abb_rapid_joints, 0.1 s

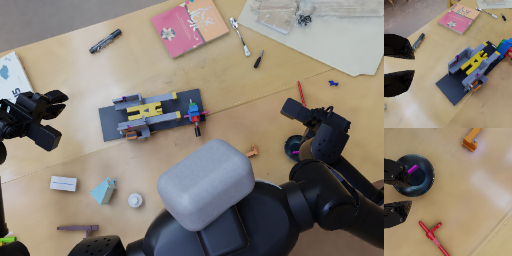R joints 43 -36 -6 -143 60 75 89, 144 -387 64, 0 0 -100, 64 -77 0, 23. L joints -30 60 -17 -97 -10 -34 -81, 465 270 265, 22 -45 -87, -55 68 -49, 18. Camera 96 24 1403, 15 -6 -99, -35 -94 0
T_ROB_R: MoveAbsJ [43.1,-36.3,-6.2,-143.0,59.5,74.9,89.1], vmax, fine, tool0;
T_ROB_R: g_MoveTo 23.3;
T_ROB_L: MoveAbsJ [-30.0,60.3,-17.5,-97.4,-9.9,-34.0,-81.1], vmax, fine, tool0;
T_ROB_L: g_MoveTo 18.2;

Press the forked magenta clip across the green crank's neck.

T_ROB_R: MoveAbsJ [43.1,-36.6,-6.0,-143.3,59.8,75.3,89.4], vmax, fine, tool0;
T_ROB_R: g_MoveTo 24.0;
T_ROB_L: g_MoveTo 19.6;
